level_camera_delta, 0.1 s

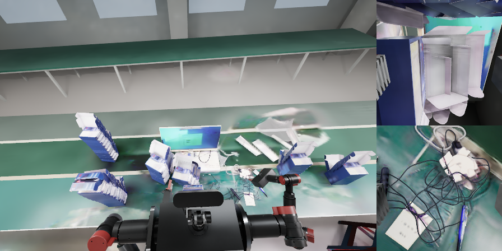R 454 1110 459, -17 88 44, 78 -15 60, 70. L -162 1162 431, 12 0 99, 1 -100 0, 69. Camera 1356, -2 75 66, 100 3 0

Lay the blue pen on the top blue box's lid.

R531547504495502507500 L500500500500500500501
